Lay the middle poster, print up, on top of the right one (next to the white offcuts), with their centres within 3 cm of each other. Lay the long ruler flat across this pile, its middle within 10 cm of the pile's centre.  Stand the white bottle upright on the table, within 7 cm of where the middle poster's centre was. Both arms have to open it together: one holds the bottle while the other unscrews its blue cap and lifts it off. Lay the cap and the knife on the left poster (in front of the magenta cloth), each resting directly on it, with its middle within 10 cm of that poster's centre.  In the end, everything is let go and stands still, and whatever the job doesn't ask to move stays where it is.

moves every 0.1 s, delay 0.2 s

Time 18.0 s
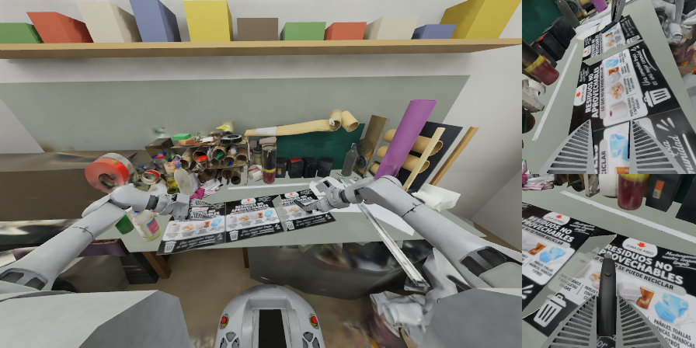C530 R555646404457575550576501565024e604584279 L436635386567562541512545411052e388562269 E500530

R377487511512474498490e458499536
R374482502514471496490e457494536
R378480492515469494490e458490535
R388480483515469492490e460486532
R402482478515471491490e463484528
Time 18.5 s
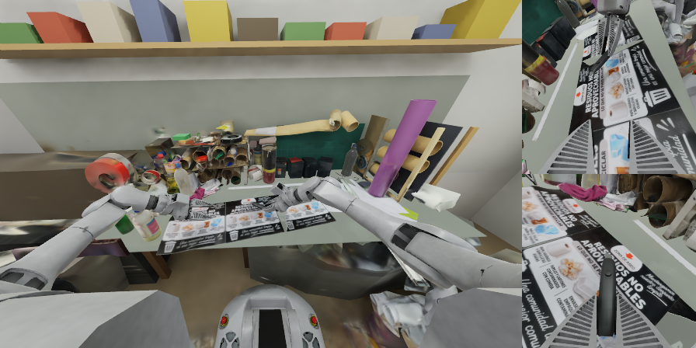C530 R496647404440570538538483591024e585585294 L436635386567562541512545411052e388562269 E500530

R420486477515473491490e468484523
R439489479513477492490e475485518
R458492484510483493490e481488514
R476494491507490496490e489492508
R490496497503495499490e496496503
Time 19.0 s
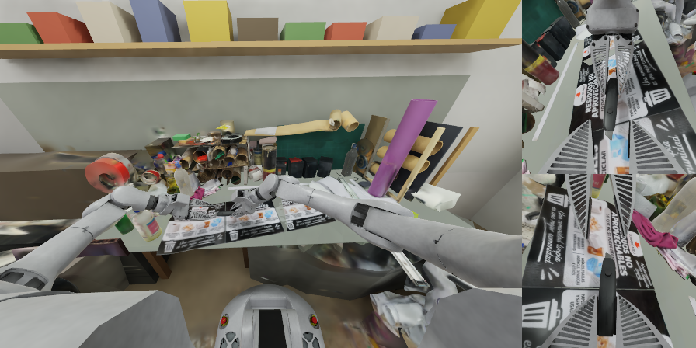C530 R456644391437574525490460591024e569579306 L436635386567562541512545411052e388562269 E500530

R497498501
R499499501
hold
hold
hold
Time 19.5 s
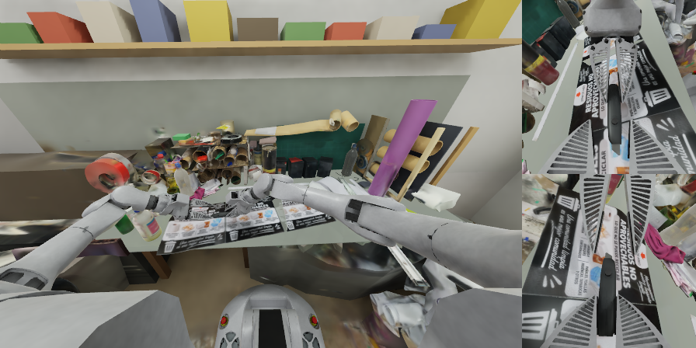C530 R452643389437574524483457589024e567577308 L436635386567562541512545411052e388562270 E500530

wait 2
L505507503
L509513505
L511513506
L509509506e500497505
L505504504e498493504
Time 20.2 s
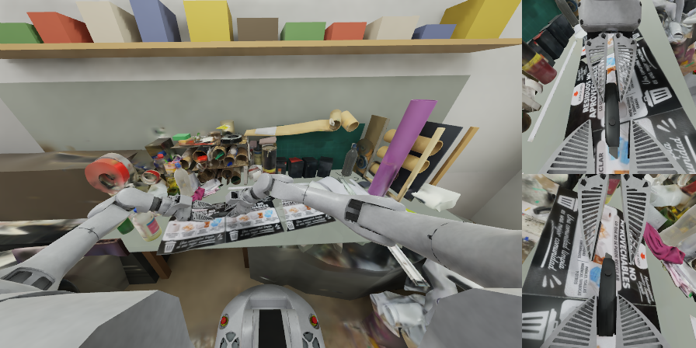C530 R452643390437574524483456588024e567577308 L438639387567563540512544411052e389563271 E500530

L501500505
L503501505
L505503503
L504503503
L504504503
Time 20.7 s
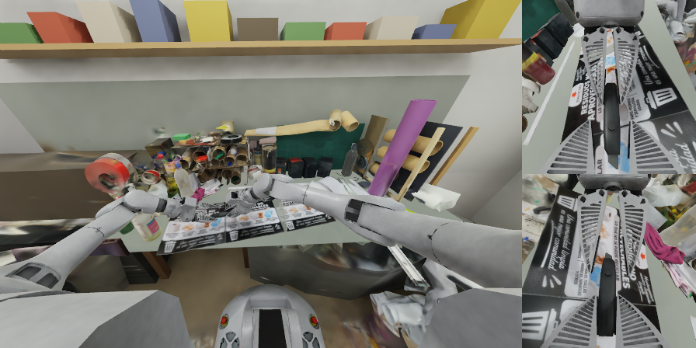C530 R452643390437574524483456588024e567577308 L441642388567562541512544411052e390563274 E500530

L503503503e499496502
L504502503e498495502
L501499504
L500499503
hold
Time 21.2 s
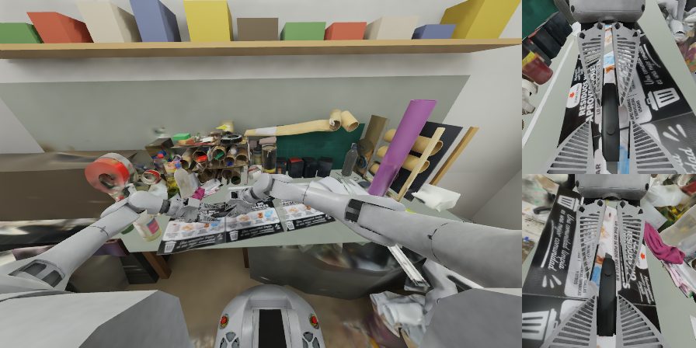C530 R452643390437574524483456588024e567577308 L443644389567563540512544411052e390563275 E500530

L501499500500499500460
L501499500500499500460
L499500500500500500468
L499499501500500500476
L499499501500499500476
